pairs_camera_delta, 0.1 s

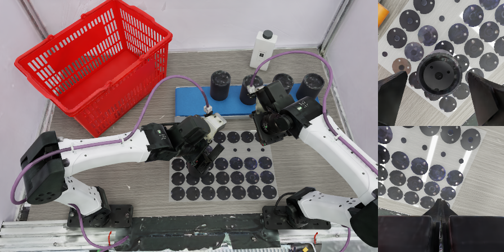R 222 41 867, -11 12 99, 94 -30 15, 0. L 32 79 893, 49 1 87, 66 65 -38, 86. Camera 945, -2 -50 -87

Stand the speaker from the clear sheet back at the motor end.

R: position x=+0 y=+0 z=+0 | L: position x=+6 y=+9 z=+15 rotation rx=+0.7 ry=+1.8 rz=-1.0 grip=+1
